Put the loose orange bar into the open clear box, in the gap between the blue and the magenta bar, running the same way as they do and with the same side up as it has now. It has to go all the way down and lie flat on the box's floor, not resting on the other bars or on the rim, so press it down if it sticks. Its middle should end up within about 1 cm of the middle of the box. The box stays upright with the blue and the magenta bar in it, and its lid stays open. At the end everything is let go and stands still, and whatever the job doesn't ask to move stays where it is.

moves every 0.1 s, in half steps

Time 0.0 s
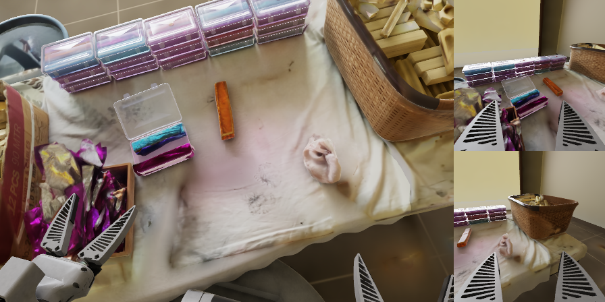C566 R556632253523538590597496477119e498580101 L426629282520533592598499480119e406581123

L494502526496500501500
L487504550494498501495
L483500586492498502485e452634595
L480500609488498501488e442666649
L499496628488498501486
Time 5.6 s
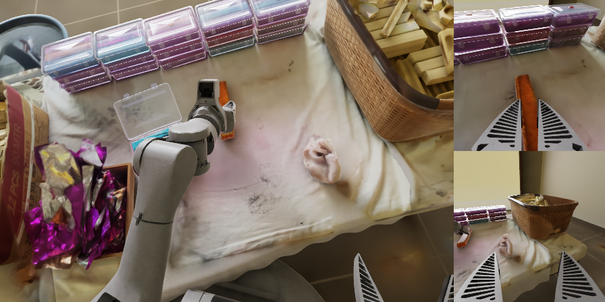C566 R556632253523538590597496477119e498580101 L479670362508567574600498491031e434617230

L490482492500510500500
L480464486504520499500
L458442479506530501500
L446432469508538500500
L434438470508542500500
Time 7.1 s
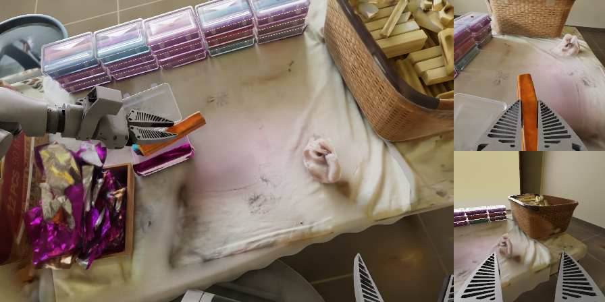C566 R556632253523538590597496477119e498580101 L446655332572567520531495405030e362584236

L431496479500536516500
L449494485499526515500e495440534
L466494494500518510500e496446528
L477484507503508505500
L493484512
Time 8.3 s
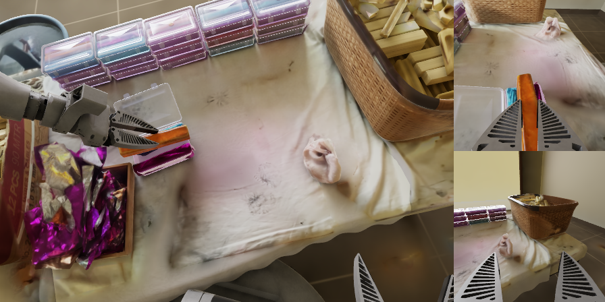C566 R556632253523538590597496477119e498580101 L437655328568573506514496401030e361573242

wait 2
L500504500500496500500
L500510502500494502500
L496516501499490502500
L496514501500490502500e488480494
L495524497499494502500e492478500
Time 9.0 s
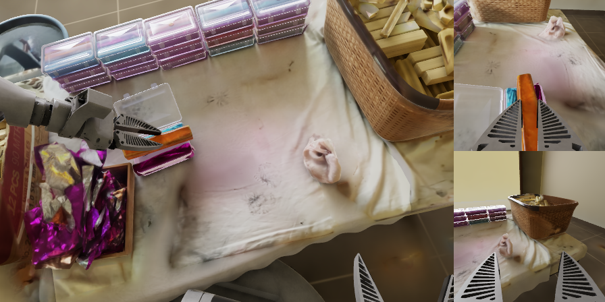C566 R556632253523538590597496477119e498580101 L438658328567574510519496402029e360573241

L488526503
L500516510
L508516508
L506510507
L501510506
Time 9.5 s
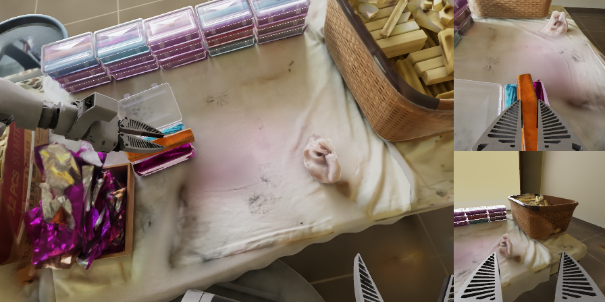C566 R556632253523538590597496477119e498580101 L439662328566574510519495402029e361573242

L497514505e499488506
L497516503e499486506
L493500512
L494504508503498497500
L497510503
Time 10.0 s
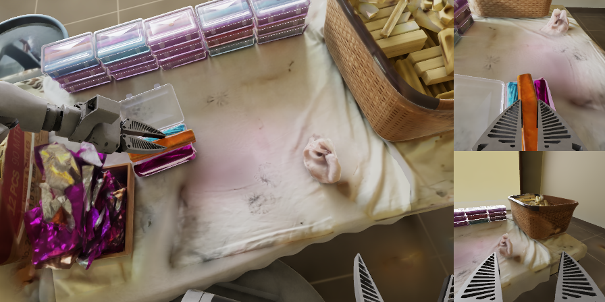C566 R556632253523538590597496477119e498580101 L439665329567574511519496402029e361572243

L494514499501500496500
L496510499
L498506499
Le499490502
Le499490502
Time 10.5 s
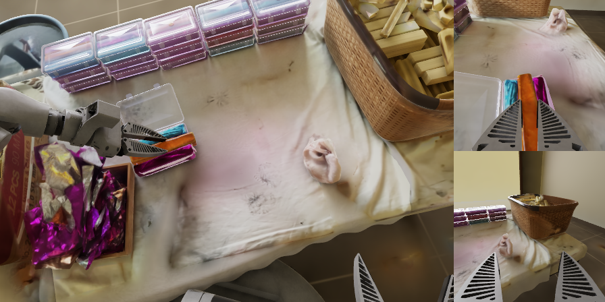C566 R556632253523538590597496477119e498580101 L438667328568572510519496402029e361572243

L494496508
L497498505
L498504499
hold
hold
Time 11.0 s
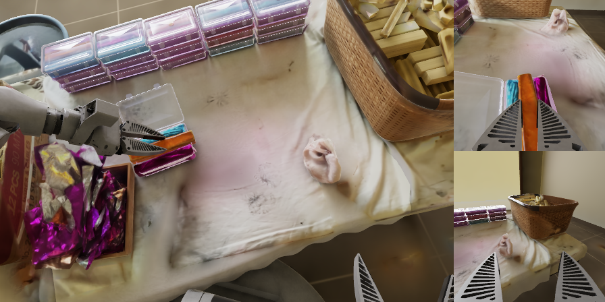C566 R556632253523538590597496477119e498580101 L438666329568572511519496402029e361572243

hold
hold
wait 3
L500500500500500500514
L500500500500500500514
L491476496500500500518
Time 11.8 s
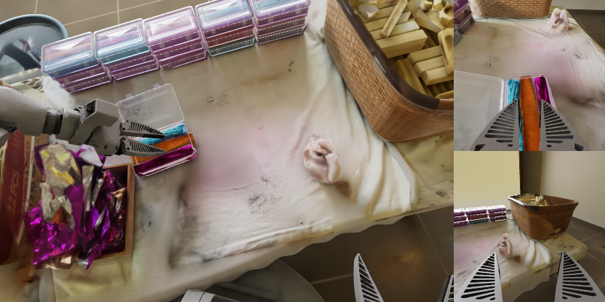C566 R556632253523538590597496477119e498580101 L438665329568572511519497402044e360570243

L479452490500500500512
L448436481499498502535
L428430471499498502531
L430444473499500502530
L445462476499500502517
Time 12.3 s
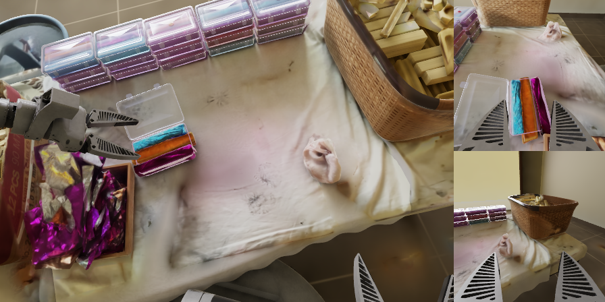C566 R556632253523538590597496477119e498580101 L426649325569572512520497402091e354559236

L472482486499500502508
L488500493
L497504497
L497504497
L498504499
L498504499
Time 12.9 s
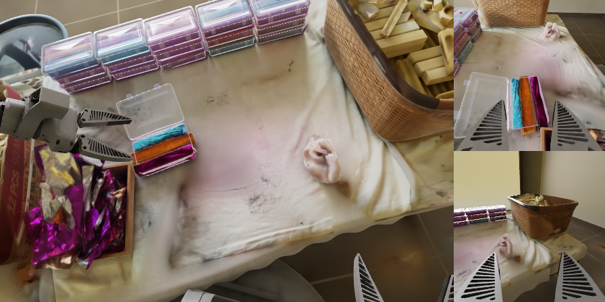C566 R556632253523538590597496477119e498580101 L424647324568572511520497402095e353557235

L498504499
hold
hold
hold
hold
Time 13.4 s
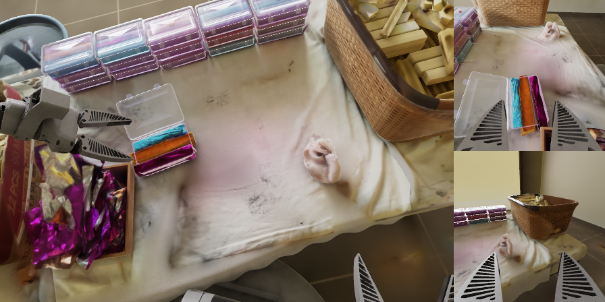C566 R556632253523538590597496477119e498580101 L424647324568572511520497402095e353557235

hold
hold
hold
hold
hold
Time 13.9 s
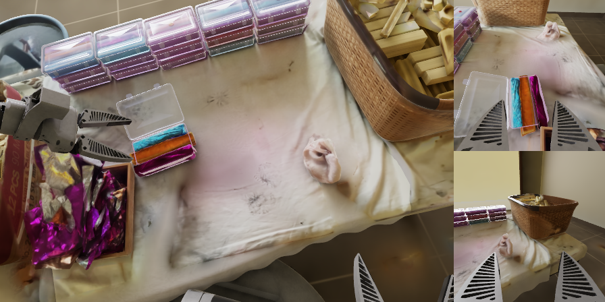C566 R556632253523538590597496477119e498580101 L424647324568572511520497402095e353557235

hold
hold
hold
hold
hold
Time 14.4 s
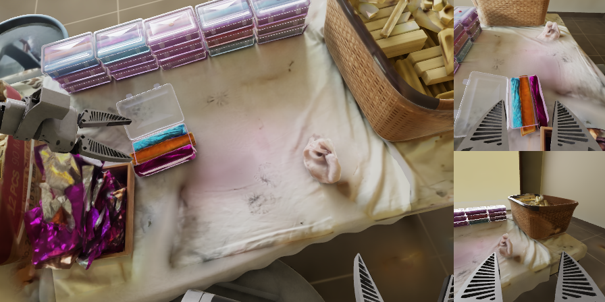C566 R556632253523538590597496477119e498580101 L424647324568572511520497402095e353557235

done
